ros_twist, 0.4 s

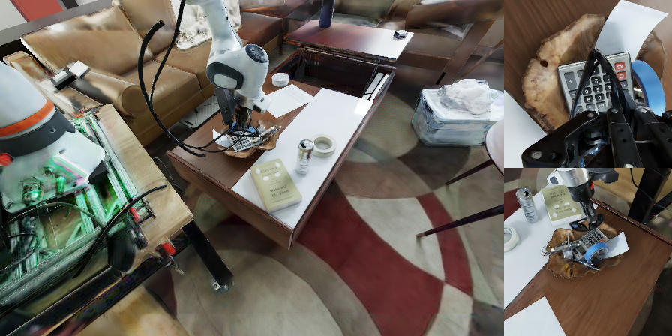R 504 29 148, -10 36 -93, 38 88 30, 8. Camera 162 -562 718, 34 52 -78, 77 -63 -8

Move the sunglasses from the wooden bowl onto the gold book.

twist: {linear: {x: -0.001, y: 0.000, z: 0.002}, angular: {x: 0.00, y: 0.00, z: 0.00}}
gripper: {position: 0.000}
